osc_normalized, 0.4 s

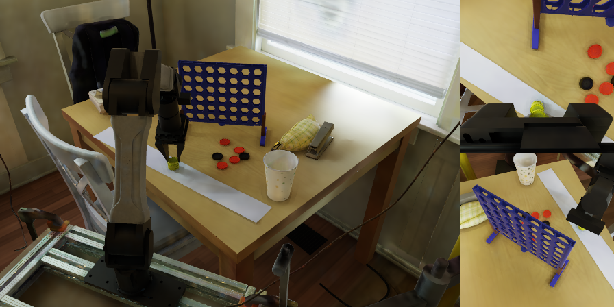R 397 126 41, 24 7 -97, 31 -95 0, 28. Camera -405 -364 726, 75 30 -59, 37 -93 0

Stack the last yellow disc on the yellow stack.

[0.003, 0.000, -0.010, 0.001, -0.003, 0.000, 0.68]
